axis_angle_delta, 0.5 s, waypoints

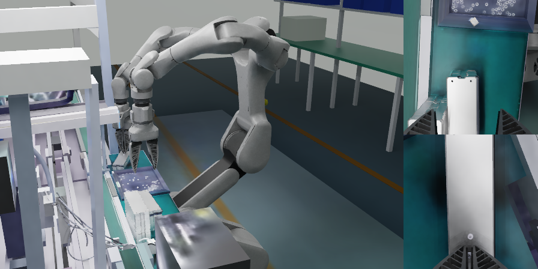R 233 -352 44, -1 0 -100, 90 -44 -1, 4. L 280 196 190, 1 0 -100, -100 -2 -1, 65. Base. Camera 663 1677 870, -36 -87 -34, -92 38 0

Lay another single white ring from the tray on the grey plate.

right position: 0.2 0.3 -0.1; rotation: 0.14 -0.87 0.47 0.5; gripper: 1.9
left position: 0.0 0.0 0.0; rotation: -0.28 0.78 0.56 0.1; gripper: 6.6
